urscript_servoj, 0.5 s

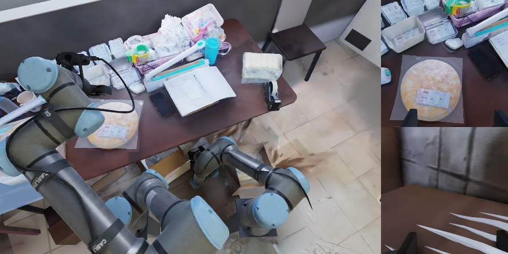R joints -51 -215 -51 35 100 -265, 534 37 -602, 38 50 -78, -67 -43 -61, 88. L joints -46 -53 -109 -85 71 41, 375 339 444, 51 1 -86, 0 -100 -1, 87. Camera -105 16 1074, 47 -1 -88, -3 -100 0
servoj([-0.8939, -3.7560, -0.8876, 0.6168, 1.7461, -4.6303]) # right
rq_move(0) # right
servoj([-0.7944, -0.9244, -1.9021, -1.4872, 1.2419, 0.7092]) # left
rq_move(1) # left

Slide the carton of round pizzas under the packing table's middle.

servoj([-0.8506, -3.7481, -0.9267, 0.6604, 1.7134, -4.5759]) # right
